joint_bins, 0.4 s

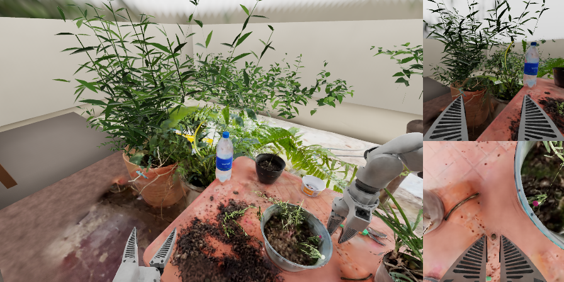R joints 63 -69 -152 -85 -17 41 42, 389 -431 48, -8 6 -99, 55 83 0, 26. L joints 112 1 3 -121 3 -23 3, 357 209 137, 99 0 -14, 0 -100 0, 119. Base. Camera 49 24 685, 84 0 -54, 0 -100 0

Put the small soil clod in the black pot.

120 132 128 132 128 125 121 55 128 128 128 128 128 128 128 253 128 128 128
